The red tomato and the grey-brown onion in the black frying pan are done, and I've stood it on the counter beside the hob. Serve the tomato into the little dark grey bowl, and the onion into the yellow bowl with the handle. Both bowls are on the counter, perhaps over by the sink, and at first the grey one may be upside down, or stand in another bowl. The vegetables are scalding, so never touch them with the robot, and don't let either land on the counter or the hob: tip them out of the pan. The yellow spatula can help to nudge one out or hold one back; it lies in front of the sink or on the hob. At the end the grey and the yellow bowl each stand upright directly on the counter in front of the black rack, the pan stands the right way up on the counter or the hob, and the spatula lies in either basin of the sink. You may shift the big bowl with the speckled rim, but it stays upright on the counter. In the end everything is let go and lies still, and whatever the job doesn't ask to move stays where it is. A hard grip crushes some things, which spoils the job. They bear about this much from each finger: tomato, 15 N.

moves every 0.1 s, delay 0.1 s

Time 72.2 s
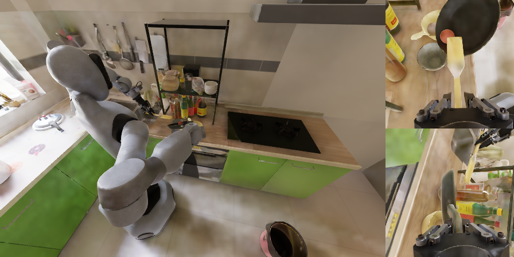C544 R485653416480556581485417554016e463581279 L421669467554584491482501402024e306556465

R494493507498499500490 L486498509
R494494507498499500490 L487498509500498500490
R494496505 L492498507
R494495506498499501490 L492500506
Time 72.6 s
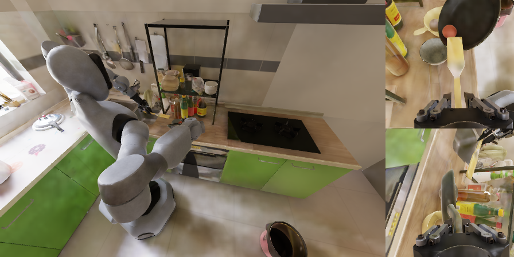C544 R485651418481559578484419557016e465579280 L417669469553584491483501401024e302556461

R494494508497500501490 L489500507e495496491
R495492510497500500490 L487500509500498500490e494495489
R495492509497499499490 L486500510
R493492509497499499490 L486501509500498501490
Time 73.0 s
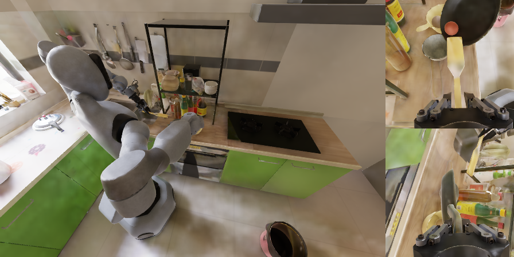C544 R484649420481563576484422561016e467577282 L412669471553584492484500401024e299555458

R495492509497499500490 L487500509
R495493509496499500490 L487500510501498500490
R495493509496499500490 L487500510
R496494506 L491500505
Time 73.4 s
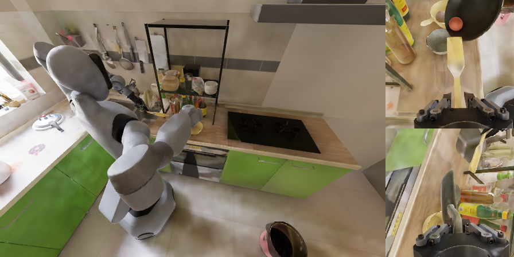C544 R483646423482568571483426565016e471575285 L407669475553584493486501401024e296556455

R496495507499500500490 L492500506500498500490
R496495508497500499490 L489501507e497497493
R495494510496499499490 L487502509500498501490e496497492
R495493510497499500490 L486502509500497501490
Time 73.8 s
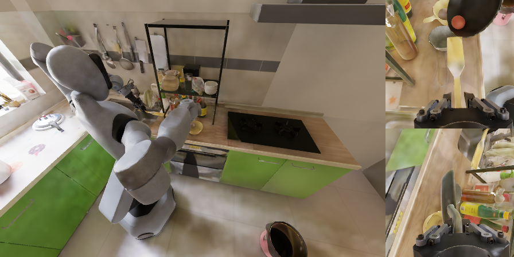C544 R482644425483571568482430569016e475574287 L403670476553584493488500401024e293556453

R496493510497499500490 L487502509
R496494510497500499490 L487502509500498500490
R496494510497500499490 L487502509500497500490
R495494509496499500490e518501513 L486501509
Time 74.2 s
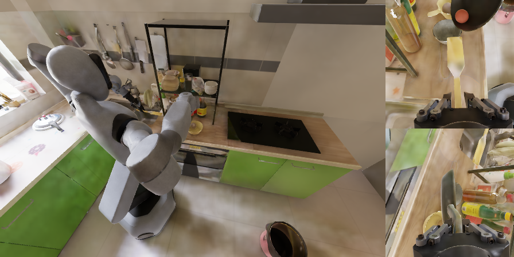C544 R482642429484575565481434572016e481573292 L398671480553585495490500400024e291557450

R496496507e514503509 L491501506
R497495509498499500490 L492501507501498501490
R497495510497500499490 L490501507500498501490
R495494511496500499490 L486502509500498501490
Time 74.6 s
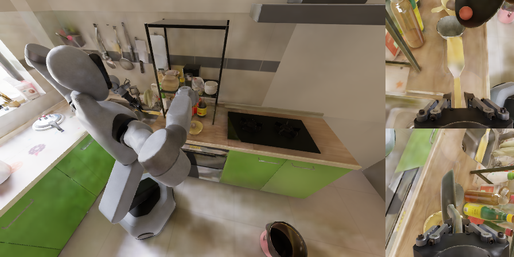C544 R481641431485578561480438575016e486572296 L394672482553585496492500400024e290557448

R495493512496500499490 L486502510501497500490
R496494512496499499490 L486501509
R497494511496499499490 L486501509500498501490
R496494511496500499490 L486502509500497501490e502494494
